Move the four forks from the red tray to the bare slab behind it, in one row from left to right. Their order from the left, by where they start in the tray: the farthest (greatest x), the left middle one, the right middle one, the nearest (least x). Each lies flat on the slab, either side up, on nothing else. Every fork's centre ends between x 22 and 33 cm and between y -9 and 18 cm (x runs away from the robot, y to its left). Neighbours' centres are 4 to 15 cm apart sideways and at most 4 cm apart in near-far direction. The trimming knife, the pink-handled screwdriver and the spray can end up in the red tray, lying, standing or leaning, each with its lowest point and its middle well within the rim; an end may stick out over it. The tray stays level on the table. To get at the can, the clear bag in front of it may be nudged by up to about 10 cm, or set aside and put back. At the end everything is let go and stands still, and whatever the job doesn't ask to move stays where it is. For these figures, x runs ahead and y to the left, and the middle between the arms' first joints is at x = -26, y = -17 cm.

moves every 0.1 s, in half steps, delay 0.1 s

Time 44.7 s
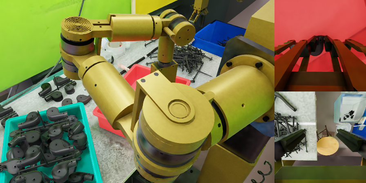C543 R583650538500600498564501577092e633598546 L523667401500600500590500544020e465564368

L500500500500500500481
L500500500500500500481
L500488500
L500476500
L500470500
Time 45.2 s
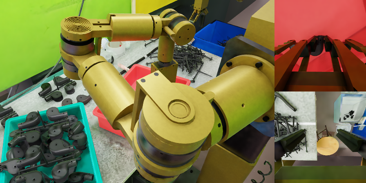C543 R583650538500600498564501577092e633598546 L523665401501600500590499544020e465563368

L499470502
L501482503
L501494503
hold
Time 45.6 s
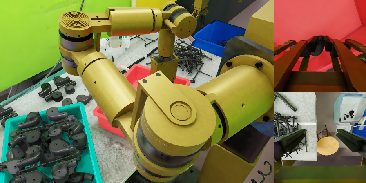C543 R583650538500600498564501577092e633598546 L523661401501600500590499544020e465561367

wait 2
L491496507e502496501
L471488525500496504490e501486498
L445476549500492507490e502476497
L422462568501490505490e499464490
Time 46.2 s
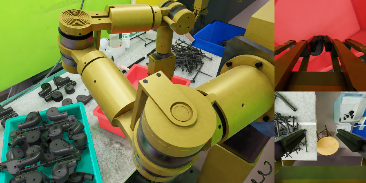C543 R583650538500600498564501577092e633598546 L519659405499600500589501545020e465559367

L405448578504486505490e495456485
L390432583506482506490e497452482
L387422580508484502490e499452483
L390414574509484501490e500452481
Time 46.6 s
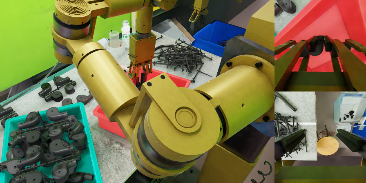C543 R583650538500600498564501577092e633598546 L497646422496600503585502553020e465549364

L398412562510486499490e501456482
L414420551510488499490e501462482
L432436536510490499490e501472487
L463460520507496500490e499482490
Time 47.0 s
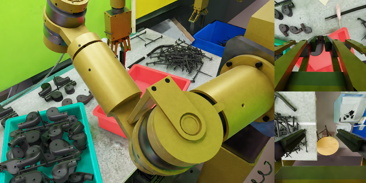C543 R583650538500600498564501577092e633598546 L479630433496599509580498560020e465542361

L484484507e500492496
L496496502
hold
hold
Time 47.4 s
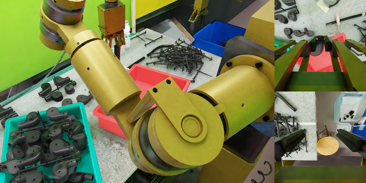C543 R583650538500600498564501577092e633598546 L477628434496599511580497560020e465541360

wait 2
L497520510499498497490e503514511
L487572534498494496490e509548531
L475630550496490495490e519588553
L471666548494490494490e526612558
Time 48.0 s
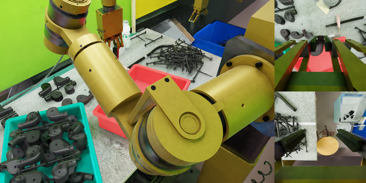C543 R583650538500600498564501577092e633598546 L473640441498599510577495563020e467549364

L472662532495490497490e530610548
L484612511496494500490e523574528
L496550500e513534513
L501512498
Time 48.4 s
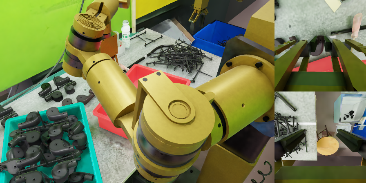C543 R583650538500600498564501577092e633598546 L469663445499600507574496567020e470564371

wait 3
L500502500
L500504500
L500506500
L500506500
L501506498
L500506500
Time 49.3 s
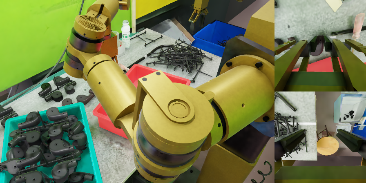C543 R583650538500600498564501577092e633598546 L469664445499600508574496567020e470565372

L500506500
L500506500
L498506499
L500504500
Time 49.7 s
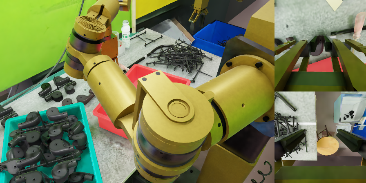C543 R583650538500600498564501577092e633598546 L469665445499600508574496567020e470566372

hold
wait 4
L500502500500500500515
L500502500500500500515
L500500500500500500513
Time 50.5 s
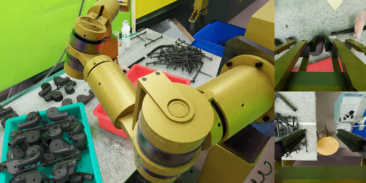C543 R583650538500600498564501577092e633598546 L469666445499600508574496567030e470566372

hold
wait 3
L500488500
L500476500
L500470500
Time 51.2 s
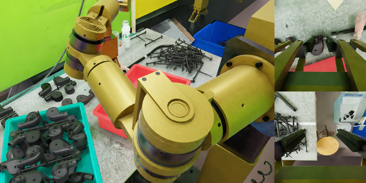C543 R583650538500600498564501577092e633598546 L468664445498600507574496567033e470565372

L499470502
L499470502
L499470502
L499468502
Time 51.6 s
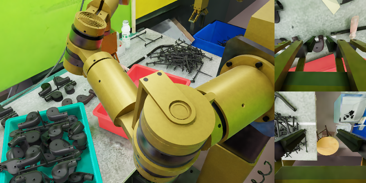C543 R583650538500600498564501577092e633598546 L468659445498600507574496567033e471562371

L501482503
L501494503
hold
hold
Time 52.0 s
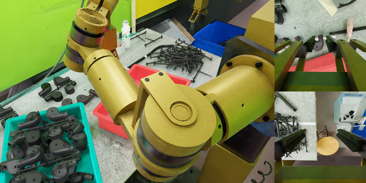C543 R583650538500600498564501577092e633598546 L468656445498600508574496567033e472561372

hold
L501500503499498502500e505502503
L504500509500496507500e509502505
L510500522506494513500e507500504
L517500531510492515500e505498503
L525494540514490515500e510500506
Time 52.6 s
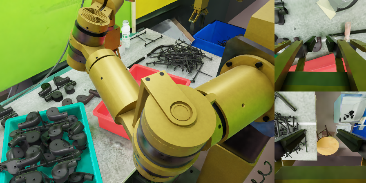C543 R583650538500600498564501577092e633598546 L469656448491599510571499570033e473561372

L533490546517492515500e512500507
L539488544516496512500e512500507
L534488537514496508500e512502507
L523492523510498503500e507502504
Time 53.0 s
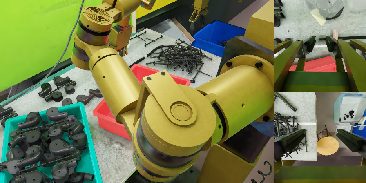C543 R583650538500600498564501577092e633598546 L475653458481596521566497575033e475561373

L510496511e502500501
hold
hold
hold
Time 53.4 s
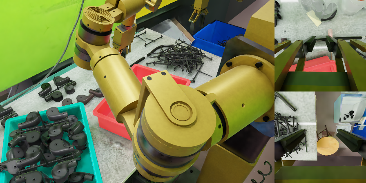C543 R583650538500600498564501577092e633598546 L478653460480595524566495575033e476561374

hold
L498502503502498504500e502502501
L497506512507492509500e505506503
L503512523514488511500e509512505
L516514533521488512500e508516507
L524514533522492511500e509516508
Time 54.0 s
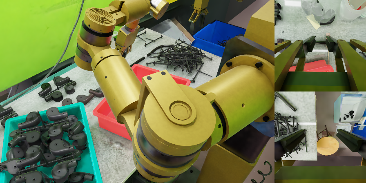C543 R583650538500600498564501577092e633598546 L478654465471590532559491580033e477562374

L531510530519496507500e510514506
L525508517511498504500e507510504
L511506504e503504502
hold
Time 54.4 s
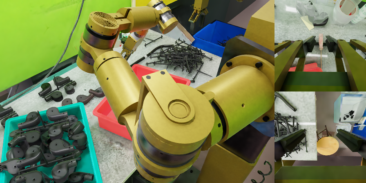C543 R583650538500600498564501577092e633598546 L482655469467586539558486580033e478565375

hold
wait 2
L496504502
L494510506
L494512506
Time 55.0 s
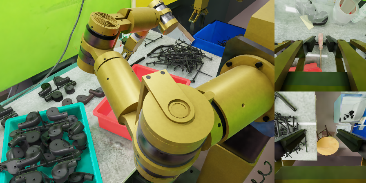C543 R583650538500600498564501577092e633598546 L482656469467586539558486580033e478565376

L496512507
L497510505
L498510503
L496510502
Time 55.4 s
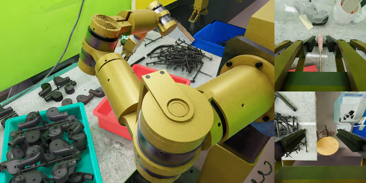C543 R583650538500600498564501577092e633598546 L481658471467586539558486580033e479567376

L495510504
L495508504
L498506503
L499506502
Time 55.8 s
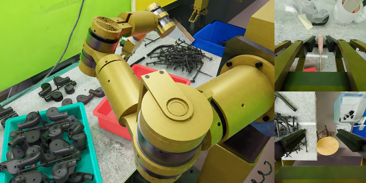C543 R583650538500600498564501577092e633598546 L480660471467586539558486580033e479568376

L499506502
L498506503
L496506502
L497504501
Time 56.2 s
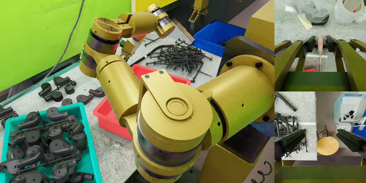C543 R583650538500600498564501577092e633598546 L480661472467586539558486580033e480569376

L499504502
L499504502
L499504502
L497504501
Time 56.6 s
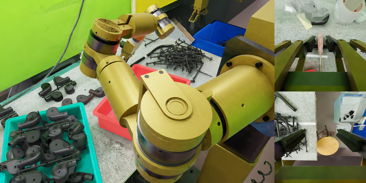C543 R583650538500600498564501577092e633598546 L480662472467586539558486580033e480569377

L499506502
L498506503
L496504502
L497504501
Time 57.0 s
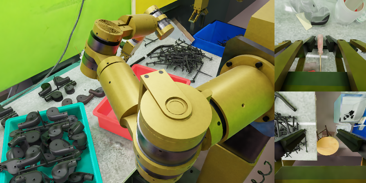C543 R583650538500600498564501577092e633598546 L480663473467586539558486580033e480570377

hold
hold
hold
hold
L500500500500500500468
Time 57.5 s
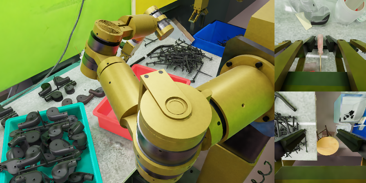C543 R583650538500600498564501577092e633598546 L479663473467586539558486580033e480570377

L502500501500500500468
L500500500500500500480
L500500500500500500484
L500500500500500500484
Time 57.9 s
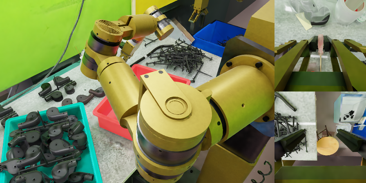C543 R583650538500600498564501577092e633598546 L479663473467586539558486580017e480570377

L500500500500500500484
L500488500
L500476500
L500476500
L506478510
L509480520
